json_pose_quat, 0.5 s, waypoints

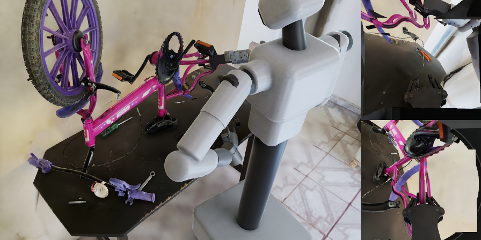R 403 78 272, 56 81 -18, 53 -18 83, 18. L 182 64 90, 78 -61 -17, -45 -73 52, 35. Camera -570 784 1012, 63 -39 -67, -52 -85 0
{"right": {"position": [0.403, 0.078, 0.272], "rotation": [0.012, 0.425, 0.642, 0.638], "gripper": 0.018}, "left": {"position": [0.182, 0.064, 0.090], "rotation": [0.366, 0.765, -0.042, 0.528], "gripper": 0.035}}

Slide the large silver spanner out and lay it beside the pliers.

{"right": {"position": [0.401, 0.078, 0.272], "rotation": [0.009, 0.421, 0.645, 0.638], "gripper": 0.000}, "left": {"position": [0.260, 0.133, 0.070], "rotation": [0.236, 0.792, 0.091, 0.555], "gripper": 0.036}}
